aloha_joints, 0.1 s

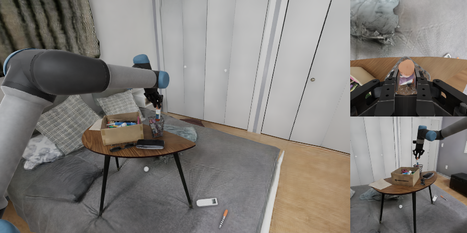R joints -198 -49 63 -123 -93 10, 831 -140 196, 30 -15 -94, -48 -88 -1, 24. Camera -145 -395 572, 90 14 -41, 14 -99 -2
[-3.454, -0.863, 1.098, -2.145, -1.620, 0.180, 0.28]

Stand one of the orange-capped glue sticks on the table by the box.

[-3.448, -0.894, 1.091, -2.130, -1.631, 0.193, 0.00]
